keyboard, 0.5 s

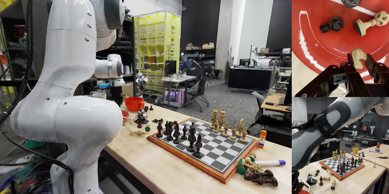R -180 337 945, 1 100 -3, 32 3 95, 28. Camera 398, 0 25 97, 100 0 0

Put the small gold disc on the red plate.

> a8 f34 s3 e2 x27
